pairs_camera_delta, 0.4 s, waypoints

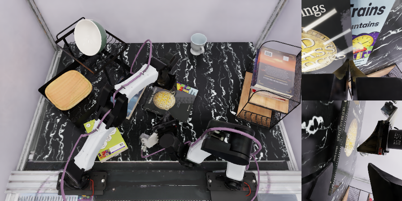R 71 84 999, -33 -62 71, -10 -73 -68, 63. L 112 -58 1087, 24 25 94, 38 -91 15, 0. Camera 975, -1 -50 -86

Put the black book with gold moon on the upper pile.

R: position x=-10 y=+2 z=+11 rotation rx=-0.6 ry=+0.4 rz=-2.3 | L: position x=-1 y=+10 z=+15 rotation rx=-1.0 ry=-0.8 rz=+0.5
